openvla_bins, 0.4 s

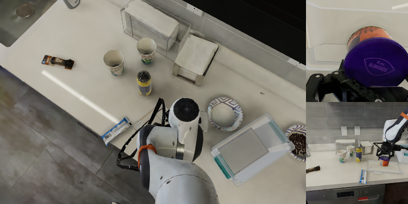R 103 113 929, 5 28 96, -67 -71 24, 88. Camera 959, 1 -33 -94

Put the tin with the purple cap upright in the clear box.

128 128 128 128 128 128 255
